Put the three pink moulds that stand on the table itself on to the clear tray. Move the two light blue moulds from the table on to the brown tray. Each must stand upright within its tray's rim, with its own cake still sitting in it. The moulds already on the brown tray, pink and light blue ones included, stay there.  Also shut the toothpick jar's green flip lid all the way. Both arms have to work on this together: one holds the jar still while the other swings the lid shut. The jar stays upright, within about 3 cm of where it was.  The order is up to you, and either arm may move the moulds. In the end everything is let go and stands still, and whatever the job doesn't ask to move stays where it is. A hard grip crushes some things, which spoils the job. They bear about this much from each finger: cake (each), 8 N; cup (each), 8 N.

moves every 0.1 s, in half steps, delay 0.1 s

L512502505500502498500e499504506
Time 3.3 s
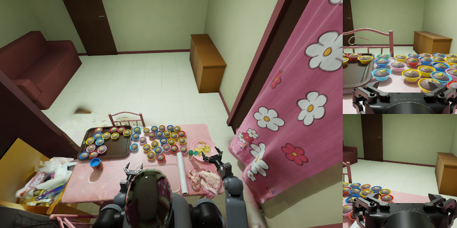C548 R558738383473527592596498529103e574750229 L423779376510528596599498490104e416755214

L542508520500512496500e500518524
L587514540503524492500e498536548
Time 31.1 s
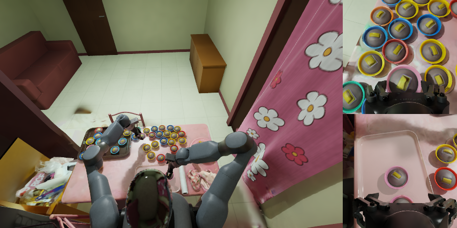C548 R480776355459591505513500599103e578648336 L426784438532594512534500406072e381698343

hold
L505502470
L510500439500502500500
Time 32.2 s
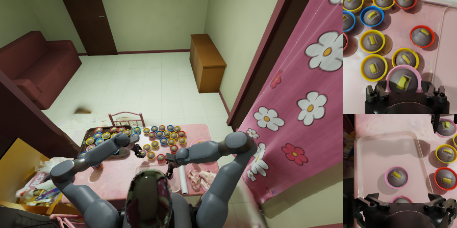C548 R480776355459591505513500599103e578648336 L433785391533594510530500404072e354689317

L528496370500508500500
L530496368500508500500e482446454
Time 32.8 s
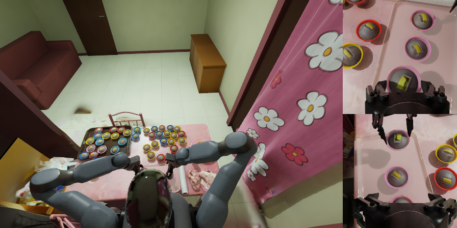C548 R480776355459591505513500599103e578648336 L440788355533594509525500403072e347677304

L501564492e520492542
L494542499
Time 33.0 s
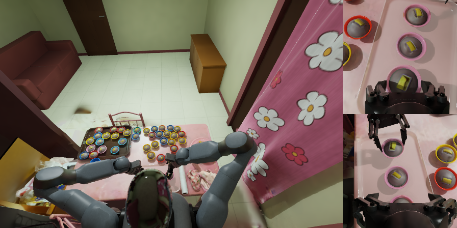C548 R480776355459591505513500599103e578648336 L442795352534594508524500403072e349677306

L497518506502500500517
L500508502500500500517
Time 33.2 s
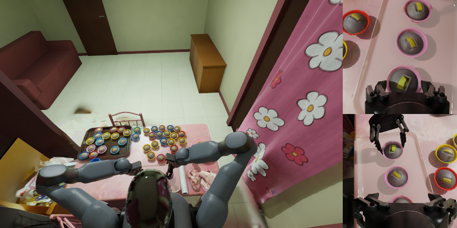C548 R480776355459591505513500599103e578648336 L441798352533594508524500403074e350677308

L502500504500500500513e513478517
Le513478517
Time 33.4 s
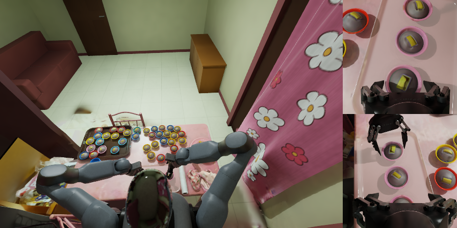C548 R480776355459591505513500599103e578648336 L441799351533594507524499403086e350677309

L497498508
L500500504
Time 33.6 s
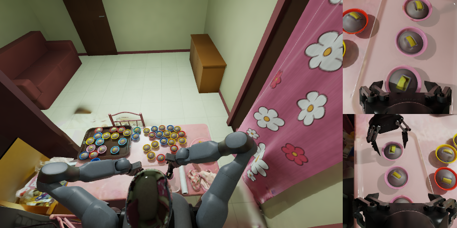C548 R480776355459591505513500599103e578648336 L441799352533594508524500403088e351675311

hold
hold
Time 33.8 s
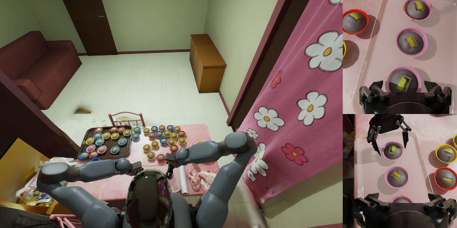C548 R480776355459591505513500599103e578648336 L441799352533594508524500403088e351675310

hold
hold
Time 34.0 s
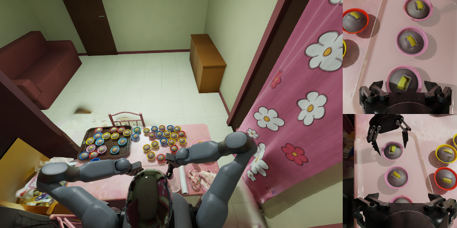C548 R480776355459591505513500599103e578648336 L441799352533594508524500403088e351675310

L500474500
L500450500
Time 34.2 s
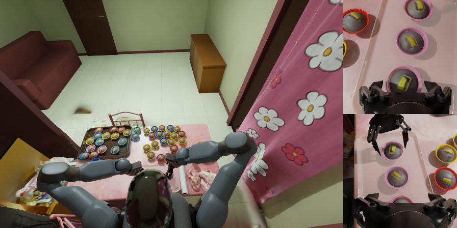C548 R480776355459591505513500599103e578648336 L441798352533594508524500403088e351674310

L493420505500502500514e493450465
L485404509500502500514e492440453
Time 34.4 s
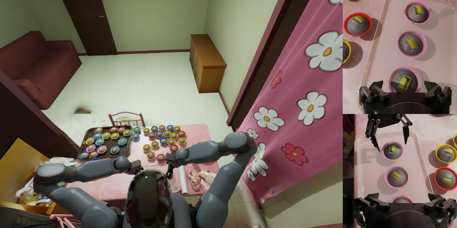C548 R480776355459591505513500599103e578648336 L440792352533594507524499403090e350671307

L472414518504500500510
L468434515
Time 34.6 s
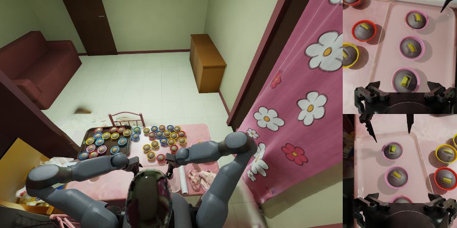C548 R480776355459591505513500599103e578648336 L438782353533594507523500403101e349666302

L481466508e500474478
L493490505e506478499
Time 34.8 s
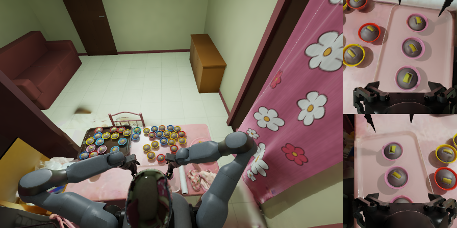C548 R480776355459591505513500599103e578648336 L436776354533594508523500403102e348664298

hold
hold
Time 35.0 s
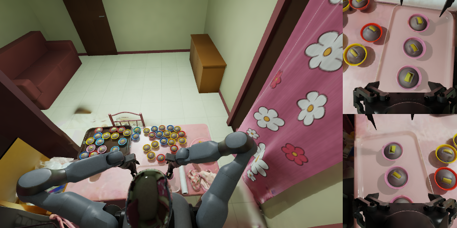C548 R480776355459591505513500599103e578648336 L435776355533594508524500403102e349662297

hold
hold
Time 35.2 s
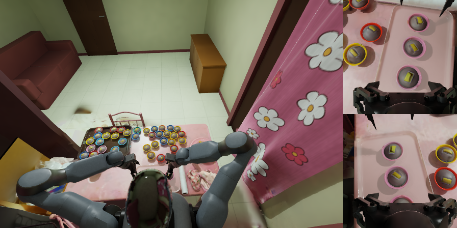C548 R480776355459591505513500599103e578648336 L435776355533594508524500403102e349662297

hold
hold
